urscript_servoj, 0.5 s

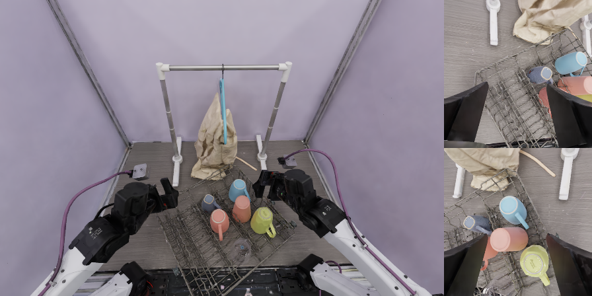R joints 28 52 52 -30 10 25, 271 -172 246, 83 26 -49, 13 -95 -29, 89. L joints -36 44 55 -41 -23 -30, 235 203 269, 88 -13 -46, -1 -96 27, 89. Camera -90 10 851, 68 -3 -73, -4 -100 0
servoj([0.4961, 0.9113, 0.9110, -0.5170, 0.1816, 0.4370]) # right
rq_move(0) # right
servoj([-0.6255, 0.7599, 0.9521, -0.7070, -0.4089, -0.5259]) # left
rq_move(0) # left

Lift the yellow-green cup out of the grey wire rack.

servoj([0.4378, 1.0104, 1.0303, -0.8378, -0.0289, 0.1399]) # right
